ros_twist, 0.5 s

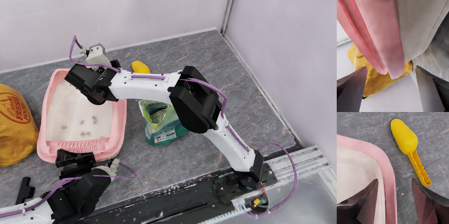R 447 10 140, 86 -32 -41, -20 -93 32, 52. L 214 227 82, 93 11 -36, -37 13 -92, 70. Camera -119 -2 745, 52 -16 -84, -30 -95 0

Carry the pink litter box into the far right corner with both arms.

right_twist: {linear: {x: 0.001, y: 0.001, z: -0.001}, angular: {x: 0.00, y: 0.00, z: 0.00}}
right_gripper: {position: 0.053}
left_twist: {linear: {x: 0.001, y: -0.001, z: 0.001}, angular: {x: 0.00, y: 0.00, z: 0.00}}
left_gripper: {position: 0.070}
